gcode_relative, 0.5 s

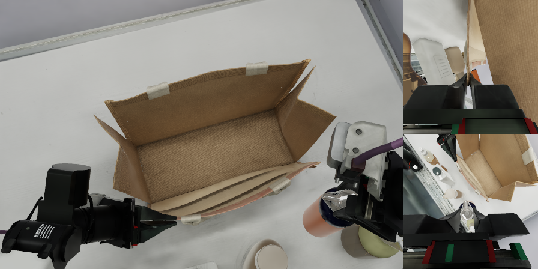R 202 -192 318, 34 59 -73, 86 -52 -2, 32. L 263 47 132, 0 -74 -68, 91 -28 30, 3. Camera 163 4 818, 33 -8 -94, -25 -97 -1

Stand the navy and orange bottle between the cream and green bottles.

T1 G91 G1 X-26.0 Y-14.8 Z-51.8 A0.4 B1.0 C3.3 S0.0
T2 G91 G1 X0.0 Y0.0 Z0.0 A0.0 B0.0 C0.0 S0.6
